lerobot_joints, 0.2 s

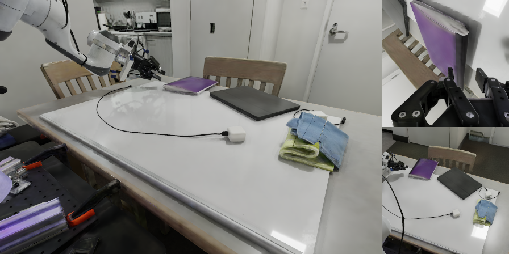R joints 60 83 -50 -59 -11 135 40, 772 301 66, 63 -57 -53, 0 69 -73, 40. Camera 43 -451 312, 70 55 -46, 61 -79 -1
{"j1.pos": 59.8, "j2.pos": 82.7, "j3.pos": -50.0, "j4.pos": -59.3, "j5.pos": -11.5, "j6.pos": 135.1, "j7.pos": 39.6, "grip.pos": 45}

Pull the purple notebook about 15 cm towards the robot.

{"j1.pos": 59.0, "j2.pos": 82.5, "j3.pos": -49.4, "j4.pos": -59.4, "j5.pos": -11.3, "j6.pos": 135.4, "j7.pos": 39.0, "grip.pos": 46}
